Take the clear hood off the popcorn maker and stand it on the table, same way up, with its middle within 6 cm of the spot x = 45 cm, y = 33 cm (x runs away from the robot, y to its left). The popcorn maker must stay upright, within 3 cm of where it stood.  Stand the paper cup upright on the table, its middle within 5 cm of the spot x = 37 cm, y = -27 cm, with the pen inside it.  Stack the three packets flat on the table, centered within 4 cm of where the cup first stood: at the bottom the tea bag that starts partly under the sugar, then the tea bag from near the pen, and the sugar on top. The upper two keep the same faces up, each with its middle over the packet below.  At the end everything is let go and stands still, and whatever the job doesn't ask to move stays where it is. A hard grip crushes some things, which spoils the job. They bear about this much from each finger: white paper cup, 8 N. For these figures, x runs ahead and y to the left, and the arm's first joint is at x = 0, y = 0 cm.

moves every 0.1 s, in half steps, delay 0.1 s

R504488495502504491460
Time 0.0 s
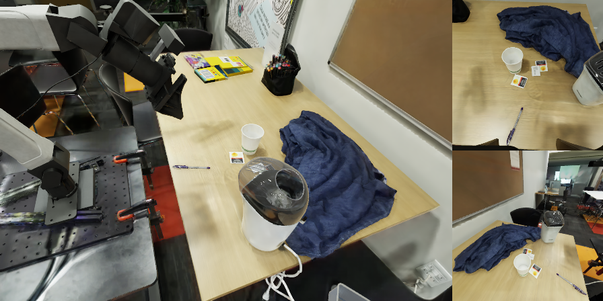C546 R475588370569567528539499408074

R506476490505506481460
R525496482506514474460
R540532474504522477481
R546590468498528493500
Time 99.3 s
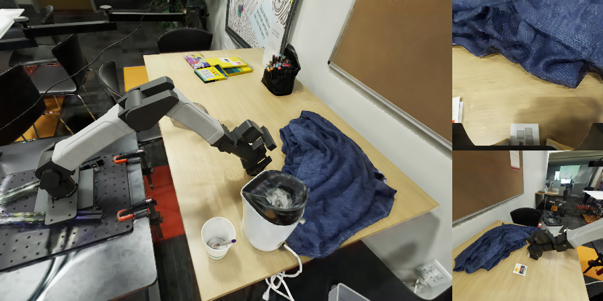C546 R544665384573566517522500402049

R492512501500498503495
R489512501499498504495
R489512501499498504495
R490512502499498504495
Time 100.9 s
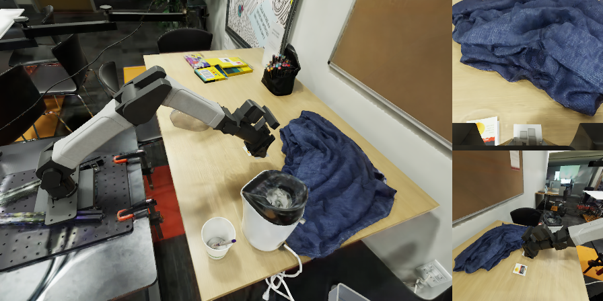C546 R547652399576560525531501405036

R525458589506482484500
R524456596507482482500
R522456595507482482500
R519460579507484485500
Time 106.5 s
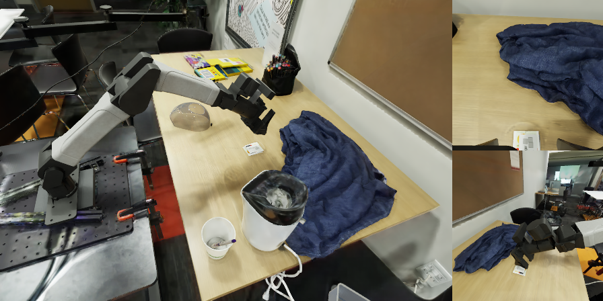C546 R541632413575555536543501410075

R436514470494500510500
R453534478495500512500
R465542486495500512500
R469544487494500510500
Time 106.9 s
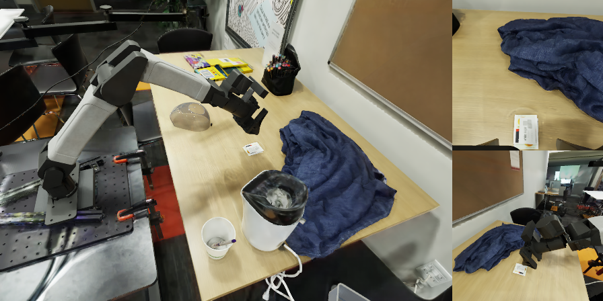C546 R535634410573559535543501410074

R472540487494502510500
R471542488494502510500
R472542490495500509500
R471546488495500512500
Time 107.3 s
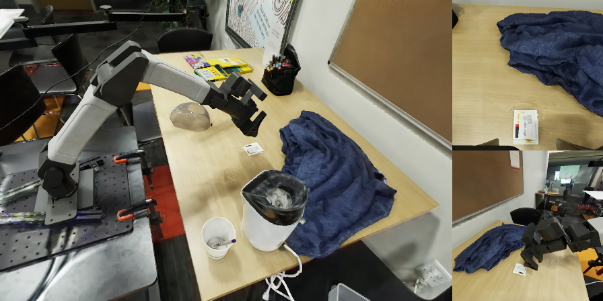C546 R533636409571561534543500410074

R472548490495500512500
R472546490494500510500
R472546490494500510500
R473546488494502510500
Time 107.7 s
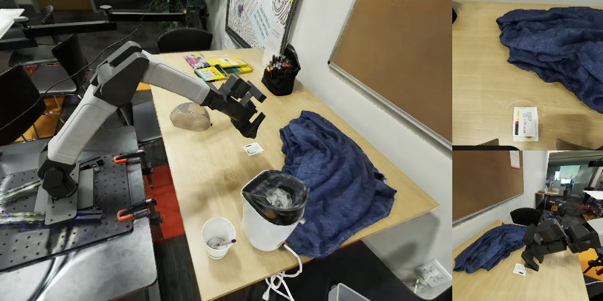C546 R533637409571562534543500410074

R477542491495500509500
R475540492495500509500
R475542492495500509500
R477540491495500509500
R481532495496500507500
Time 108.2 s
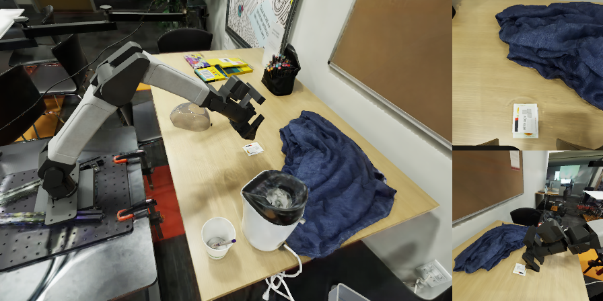C546 R531640408569564533543500410074

R488518498
R494510500
R497506500
hold
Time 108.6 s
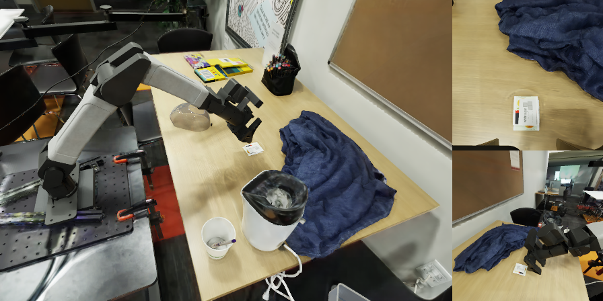C546 R530642408568565533544500410074

hold
hold
hold
hold
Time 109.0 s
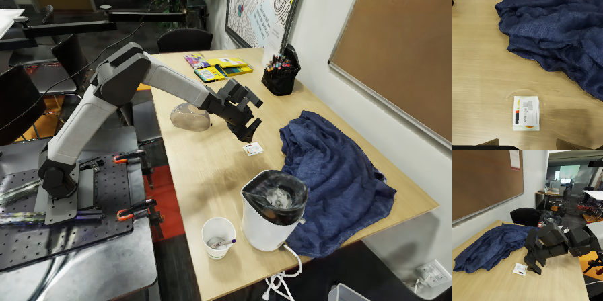C546 R530642408568565533544500410074

hold
hold
hold
hold
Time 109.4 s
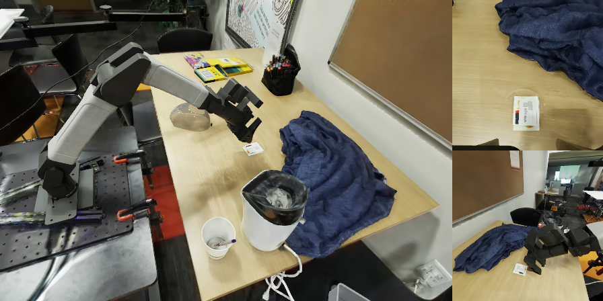C546 R530642408568565533544500410074

hold
hold
hold
hold
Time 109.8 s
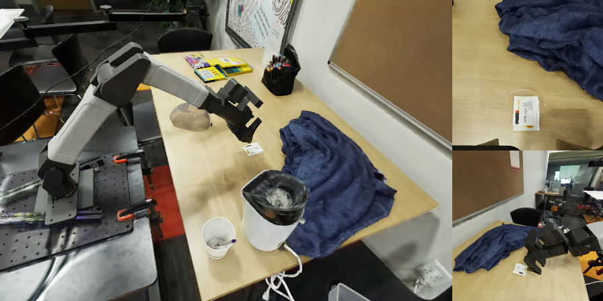C546 R530642408568565533544500410074

done
